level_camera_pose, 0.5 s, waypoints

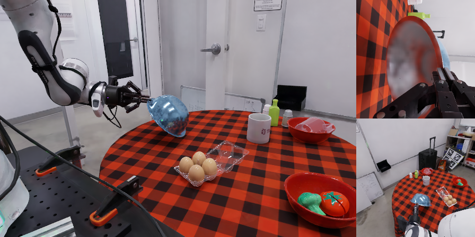R -124 251 875, 99 15 2, 15 -99 1, 5. Camera 416, -1 36 93, 100 3 0
R469563469599515502515401501005

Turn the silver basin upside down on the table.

R461577470599515502515401500000
